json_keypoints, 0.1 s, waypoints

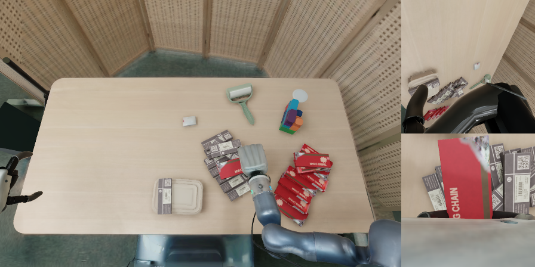R 397 -175 133, -5 21 -98, 98 21 0, 50, tips -19 93 120, -37 134 138, -41 83 88, -49 72 68, -62 80 53. L 323 440 295, 50 -48 -72, 85 13 51, 99, tips 18 66 136, 29 151 139, 31 77 82, 45 70 68, 61 81 61. Camera 223 -27 897, 36 1 -93, 2 -100 0
{"right": {"points": [402.9, -199.8, 249.8, 363.1, -182.2, 132.6, 431.7, -167.1, 132.6], "thumb": [-18.8, 93.1, 119.9], "index": [-36.7, 134.0, 137.6], "middle": [-40.7, 83.1, 87.6], "ring": [-49.1, 72.4, 68.5], "little": [-62.2, 80.2, 52.9]}, "left": {"points": [262.4, 496.8, 382.0, 373.4, 447.3, 325.8, 272.3, 432.3, 265.0], "thumb": [18.2, 65.9, 136.4], "index": [28.8, 151.3, 138.7], "middle": [30.9, 77.0, 82.0], "ring": [45.0, 69.5, 68.2], "little": [61.0, 80.7, 60.5]}}

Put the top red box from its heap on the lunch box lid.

{"right": {"points": [402.7, -178.1, 254.0, 366.8, -161.9, 138.1, 413.2, -148.0, 135.8], "thumb": [-18.9, 93.0, 120.0]}}
